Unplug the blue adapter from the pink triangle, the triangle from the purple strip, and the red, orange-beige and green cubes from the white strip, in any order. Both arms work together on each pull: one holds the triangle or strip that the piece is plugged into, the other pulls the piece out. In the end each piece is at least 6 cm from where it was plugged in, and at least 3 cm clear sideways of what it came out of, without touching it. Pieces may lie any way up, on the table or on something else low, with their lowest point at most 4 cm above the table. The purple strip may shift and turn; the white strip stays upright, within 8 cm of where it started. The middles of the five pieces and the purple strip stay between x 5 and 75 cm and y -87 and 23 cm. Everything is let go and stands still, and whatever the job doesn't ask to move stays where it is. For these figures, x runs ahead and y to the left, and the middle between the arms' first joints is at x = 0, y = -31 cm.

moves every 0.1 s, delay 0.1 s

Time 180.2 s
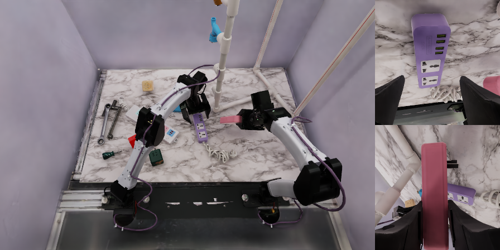C560 R558701373491591541492541409030 L511714385522597508594477526081

R512518503477500511490 L487484499505500501500
R509516502480500510490 L488503500502500503500
R507515501482500509490 L490515504500500504500
R505513499485500507490 L492521506499500504500
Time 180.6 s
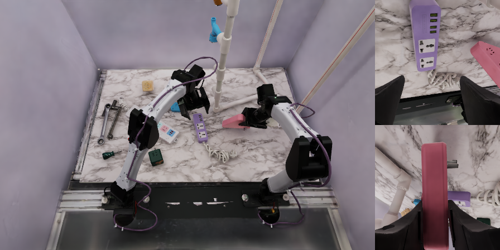C560 R562708375486596523488522403030 L510705383525596513593473524081

R504510499487501506490 L492522506499500505500
R503504498491501505490 L492522506499500505500
R503502498492501505490 L492522505499500505500
R503502498492501504490 L493521505499501505500
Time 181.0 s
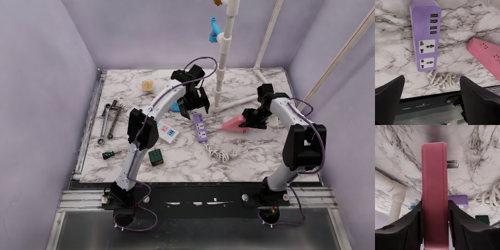C560 R563714376482598512488510401030 L509706383525596512593473525081

R503501499493502504490 L494517505499501504500
R503502499493502504490 L497513504500501503500
R503504497492502503490 L498512503
R504505496492502502490 L499509501
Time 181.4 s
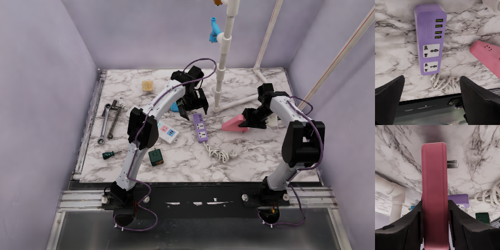C560 R563715377478597509487506401030 L508708385523597512594474524081

R504507496492502501490 L499505500
R505508495491502501490 L499502499
R505507494492502500490
R506507494493502500490
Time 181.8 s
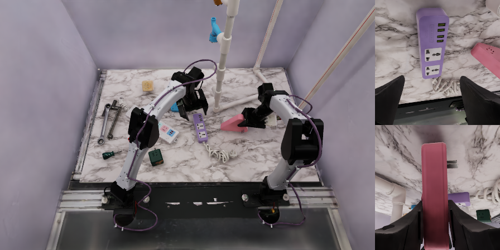C560 R562715378475597507486504401030 L508710385522597512594475524081

R506506492493501499490
R506506492493501499490
R506506492493501499490
R506506493494501498490
R506505493495501498490
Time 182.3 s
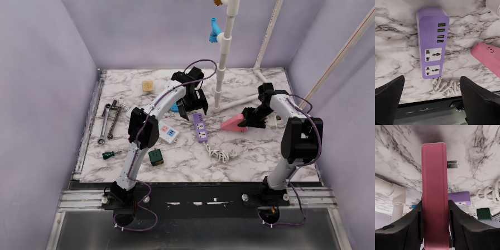C560 R562716378474596506486503401030 L508710385522597512594475524081

R505505493495501498490
R505505493496501498490
R505505493496501497490
R505504493496500497490
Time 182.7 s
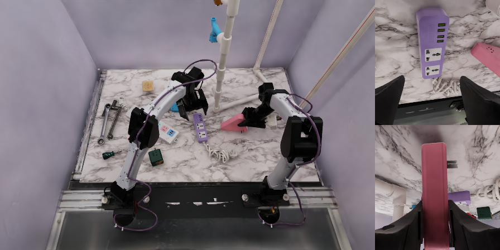C560 R562716378474596505486501401030 L508710385522597512594475524081

R504504493497500497490
R504504493497500497490
R504504493497500497490
R503504494497500498490
